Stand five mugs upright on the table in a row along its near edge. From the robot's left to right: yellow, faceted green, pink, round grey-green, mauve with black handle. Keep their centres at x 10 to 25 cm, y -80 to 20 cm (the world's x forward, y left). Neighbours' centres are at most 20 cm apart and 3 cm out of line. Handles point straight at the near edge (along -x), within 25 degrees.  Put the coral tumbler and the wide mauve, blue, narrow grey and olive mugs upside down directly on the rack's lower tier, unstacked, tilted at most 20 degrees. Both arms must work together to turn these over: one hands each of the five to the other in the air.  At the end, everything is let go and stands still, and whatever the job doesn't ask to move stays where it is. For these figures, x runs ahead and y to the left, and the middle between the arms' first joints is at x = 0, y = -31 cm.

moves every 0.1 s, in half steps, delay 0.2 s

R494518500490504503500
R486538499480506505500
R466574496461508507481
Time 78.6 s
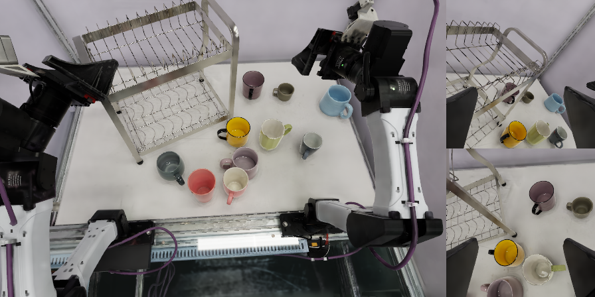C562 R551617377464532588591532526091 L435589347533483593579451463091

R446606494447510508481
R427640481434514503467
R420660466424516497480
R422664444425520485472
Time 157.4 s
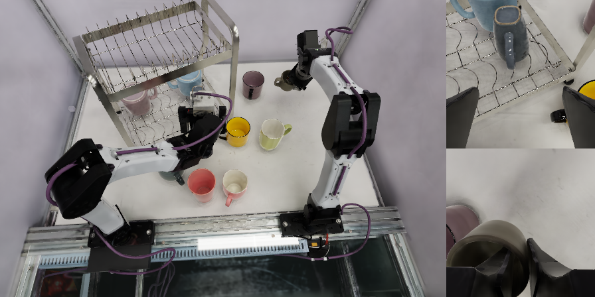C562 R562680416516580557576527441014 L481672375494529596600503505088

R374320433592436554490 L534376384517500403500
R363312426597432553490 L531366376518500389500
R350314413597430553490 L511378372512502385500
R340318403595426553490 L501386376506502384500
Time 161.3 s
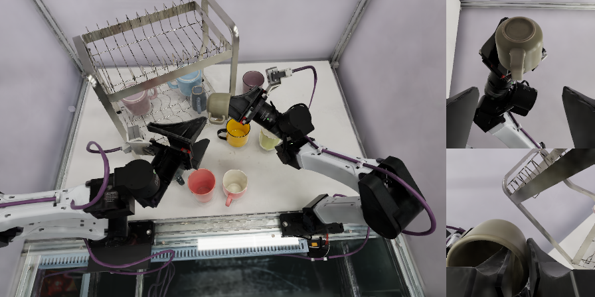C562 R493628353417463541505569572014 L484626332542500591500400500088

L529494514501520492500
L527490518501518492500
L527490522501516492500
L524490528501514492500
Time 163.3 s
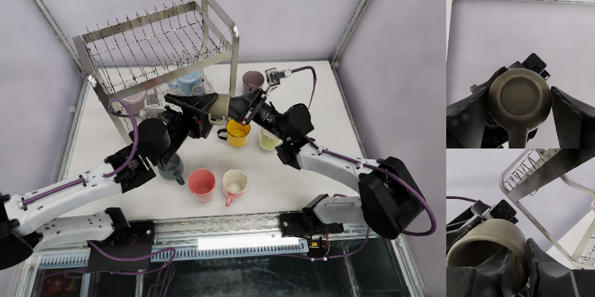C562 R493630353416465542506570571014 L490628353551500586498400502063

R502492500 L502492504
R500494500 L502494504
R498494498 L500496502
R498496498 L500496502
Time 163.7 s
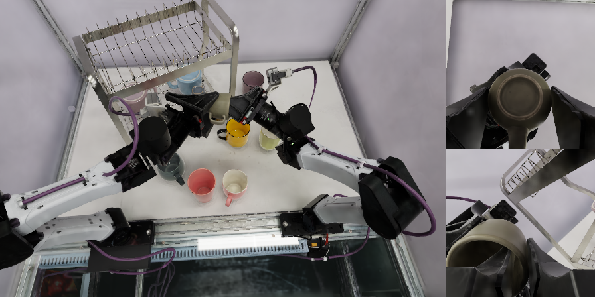C562 R493629353417464542505570571014 L490628353551501586499400502063

R498496498 L500496502
R498496498
R498496498
R498496498
R498496498
R498496498
R498496498
R498496498
R498496498
R498496498
R498496498
R498496498
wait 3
R498498498500498502517
R498500498500498502517
R504502494498496500516
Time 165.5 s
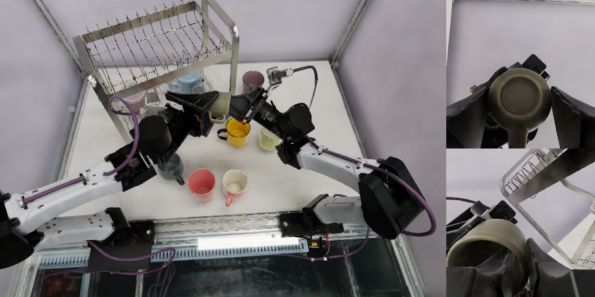C562 R493629354417463542506570571014 L490627353551501586499400501063

R514514497492496497500 L500498496
R532518494490494497500 L498506498502502506490
R551518491488494495500 L496510498501500508490
R565520488488494495500 L480530501499490520490
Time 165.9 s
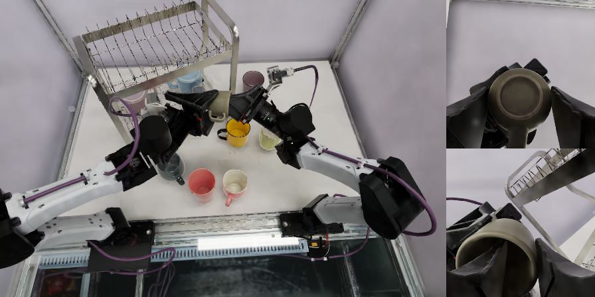C562 R493626352417461540504567574031 L490627354550500587496400502063

R573526489486496497500 L462554505494480534490
R559530492486498497500 L431588507488466557490
R542534495484498497500 L405620512480452581490
R526534498484498497500 L383644514477446605490
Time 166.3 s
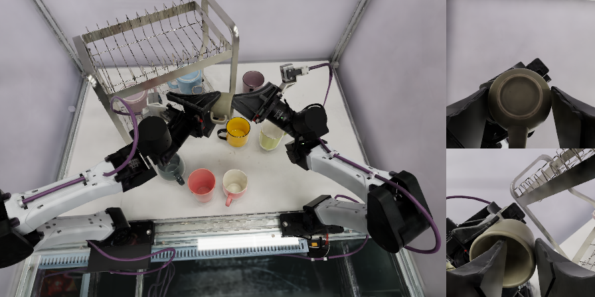C562 R502624351417460539504565576031 L491626352553500585497400502063

R515544509480500495500 L381646506472450616490
R508564527472504492500 L388618494472462616490
R504574534469504490500 L394600491470468616490
R504574536467504490500 L395600489464472616490
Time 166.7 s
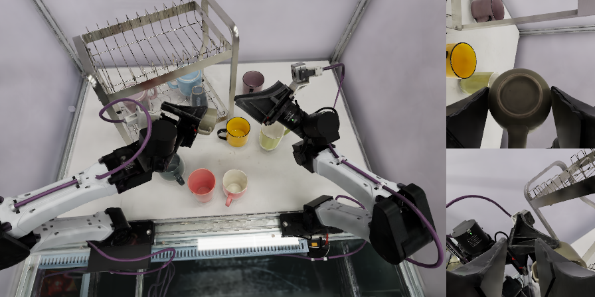C562 R506619346418454533500559581031 L477645354525529592537409518063

R504574536467504490500 L391600484462472618490
R504576536467506490500 L389592476460474618490
R502570534469504490500 L386580472462476616490
R498556526474502492500 L398558471469480602490
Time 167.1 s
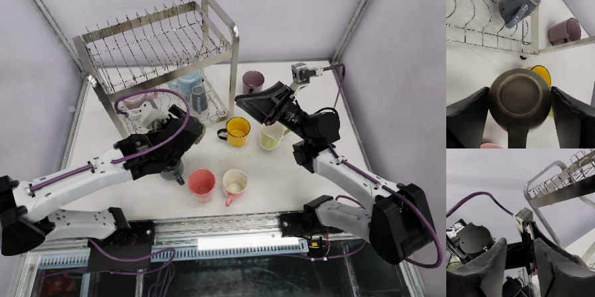C562 R507620347418455534500560580031 L468659355493550586572443539063

R497532518482502495500 L408538474476484589490
R497516508490502497500 L431514479487490565490
R500504502 L453498485495494546490
L465484490502498530490
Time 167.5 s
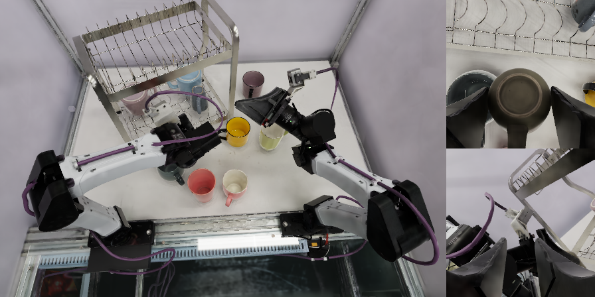C562 R506628350417462540504569572031 L459672353462557573584487553063

R502494498 L470478492504500522490
R502492498 L472476494505502520490
R502492498 L474476494505502518490
R502492496 L474476496505502518490
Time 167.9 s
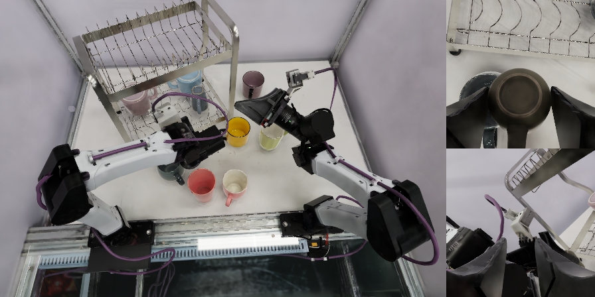C562 R506629351416464541504571570031 L457674352456556571583496555063

R500494496 L474476496505502518490
R500494498 L478478496505502516490
L482482497505502512490
L488486497503502508490
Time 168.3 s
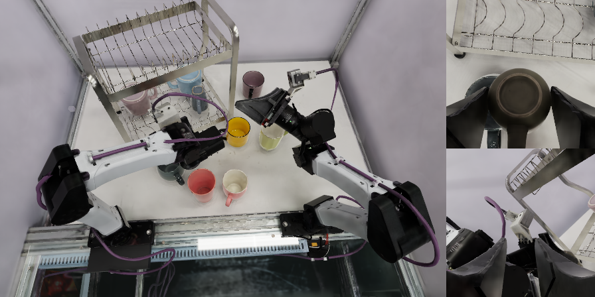C562 R507628351417463542504571571031 L456673352454554571584498555063

L492490499
L496494500
L498496498
hold
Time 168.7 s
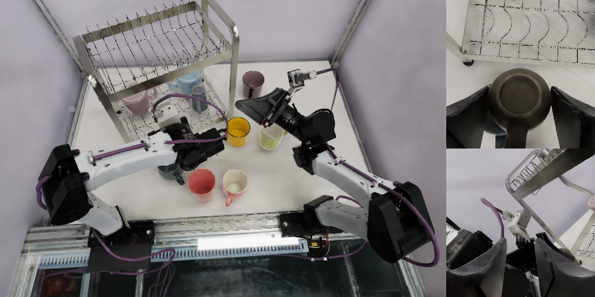C562 R507628351417463542505571571031 L454671351452550572584502554063

hold
hold
L502504500
L502504500
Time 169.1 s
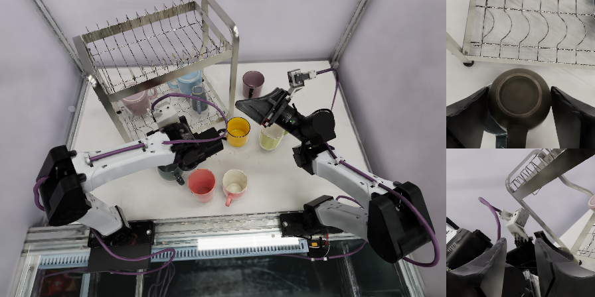C562 R507628351417463542505571571031 L454670351453550573584501554063

L502504500
L502504500
L502504500
L502504500
L501502512506500500490
L502500524512498501490
L497500544522496500490
L492500560532492500490
L477506573536488502490
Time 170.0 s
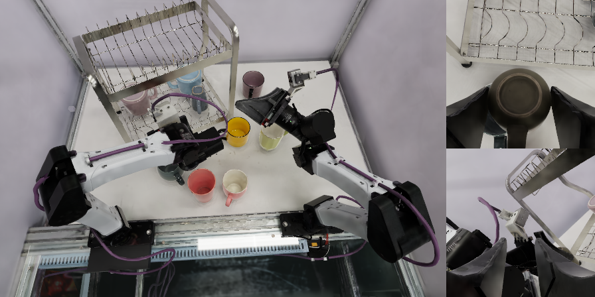C562 R507628351417463542505570571031 L455670352453549574584499554063

L471506578540484505490
L471504576542482505490
L473498572542482505490
L475500566540482505490
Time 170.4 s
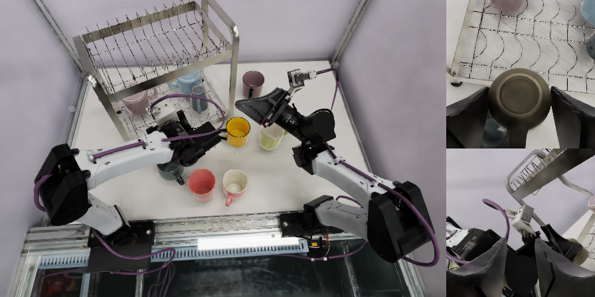C562 R507628351417463542505570571031 L451671360449538577582493557063

L474502560536480504490
L474502554532480504490
L475502548530482504490
L473506542524484504490
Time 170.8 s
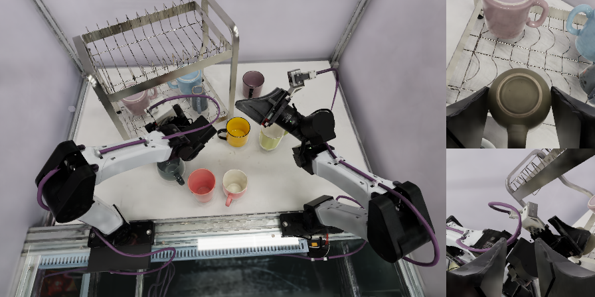C562 R507628351417463542505570571031 L447670368442524578577485562063

L471510538518484503490
L469518540508488503490
L465534540500492504490
L449556539481496507490
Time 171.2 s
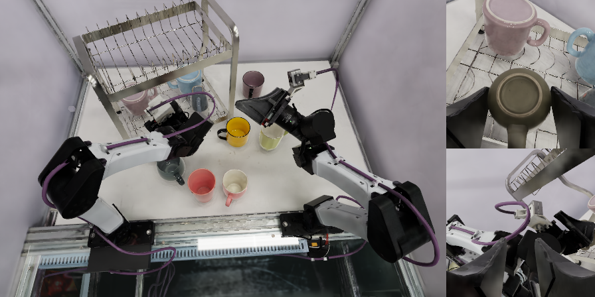C562 R507628351417463542505570571031 L443670374437516576573480565063

L441568540470498506490
L437576542460502501490
L437582540456504497490
L452576535463506491490
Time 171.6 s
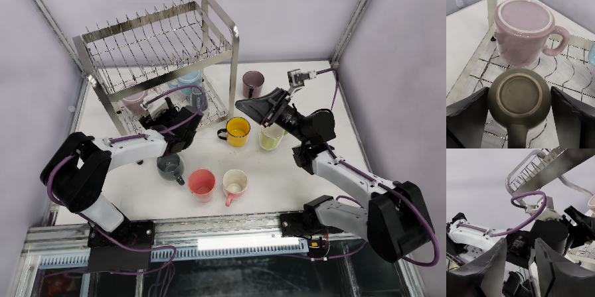C562 R507628351417463542505570571031 L434675378431517570570490571063

L466568532471506488490
L488552527485506487490
L498538524495504490490
L507528519499504490490
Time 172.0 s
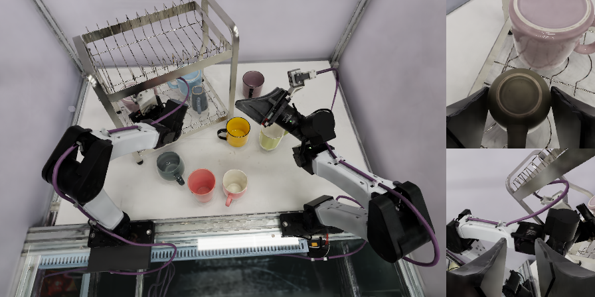C562 R507628351417463542505570571031 L424684382429529564568502574063

L507522517501504492490
L507516517501504490490
L505516516503502490490
L505516516503502490490
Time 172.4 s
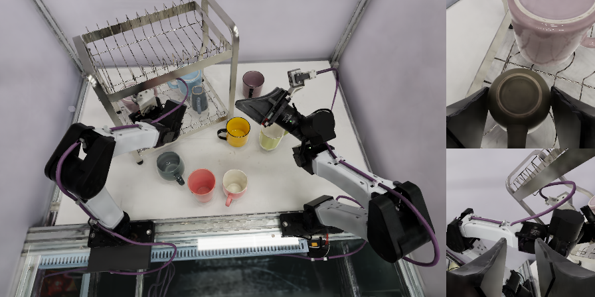C562 R507628351417463542505570571031 L423687383429531564568505573063

L505514514503502492490
L505514514503502492490
L505512516503502490490
L505512514503502492490
L505506512503502492490
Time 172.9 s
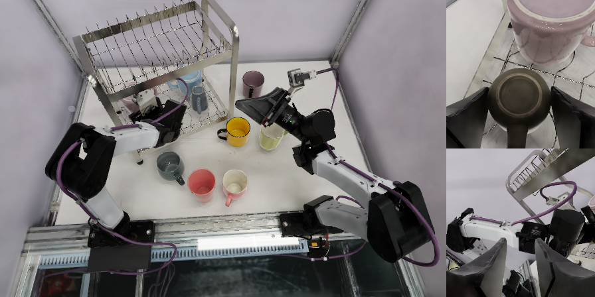C562 R507628351417463542505570571031 L423688383430532564568505573063

L507498509504502494490
L506496506
L504494504
L502496502
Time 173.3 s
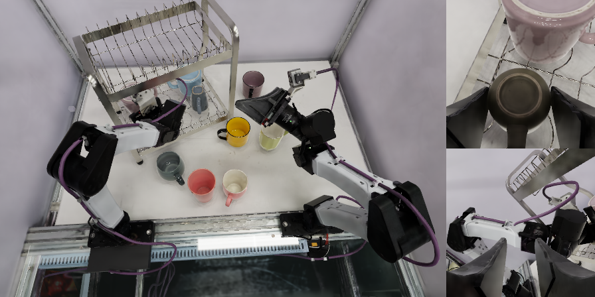C562 R507628351417463542505570571031 L424689384431534564569503572063

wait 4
L502500502504500498490
L502506502
L502512502
L500518498500500502490
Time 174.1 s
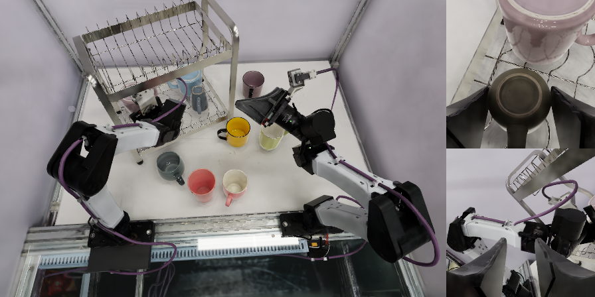C562 R507628351417463542505570571031 L424689385432534565569501572063

L496524494
L495524490494500504490
L495520488494500504490
L493520485492500505527
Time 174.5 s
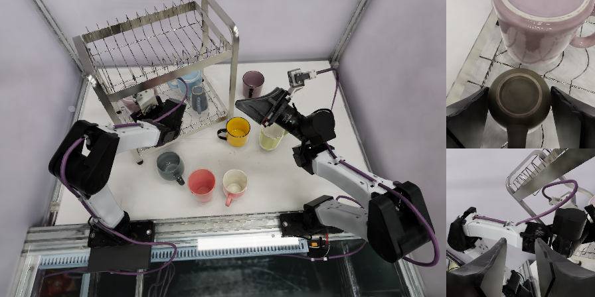C562 R507628351417463542505570571031 L425689386432533566569498572063

L493520485492500505527
L493520485492500505524
L493520485492500505500
L493520485492500505500
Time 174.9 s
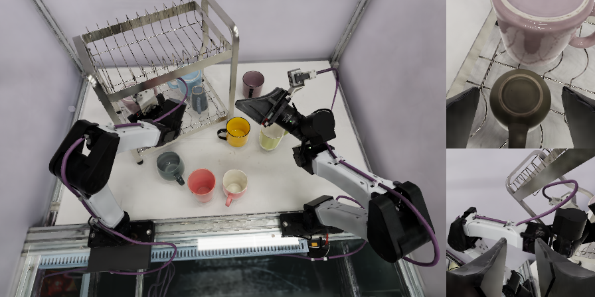C562 R507628351417463542505570571031 L425689386432533566569498572088

L493518485494500506500
L495514488494500504500
L497508490
L498500494498498502500
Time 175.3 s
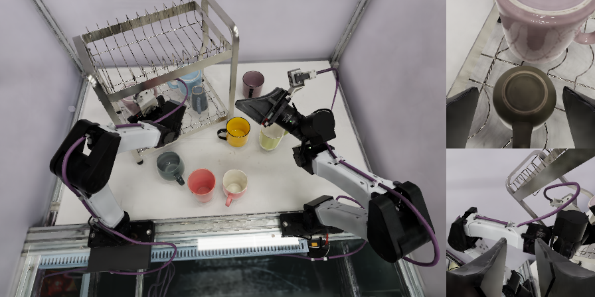C562 R507628351417463542505570571031 L424691385432534565569500572089

L501496488
L501494484498496504500
L507486480
L514478477
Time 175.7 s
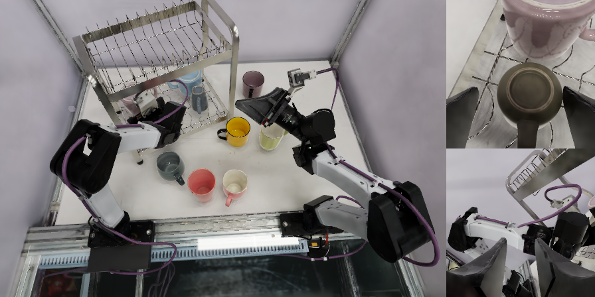C562 R507628351417463542505570571031 L424692384431534564569502573089

L520468475
L522456477
L526442476510496505500
L528432472516496507500
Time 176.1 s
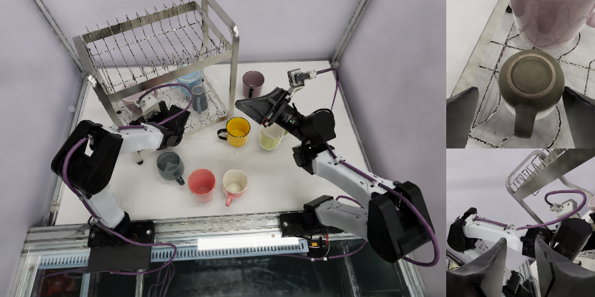C562 R507628351417463542505570571031 L425693380430535563568506573089

L532428466519496511500
L531428460521498513500
L527430462519498511500
L521436461518498507500
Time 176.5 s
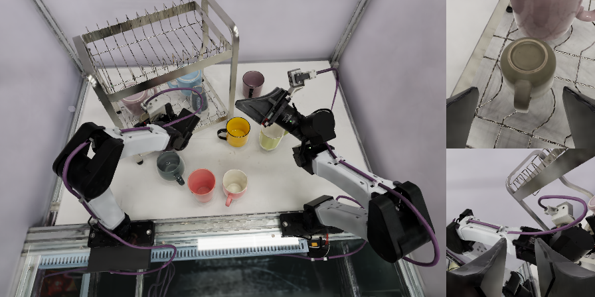C562 R507628351417463542505570571031 L431689376430530564569507572089

L516444465512496501500
L512454465506496498500
L513464461498496496500
L513474455492496495500
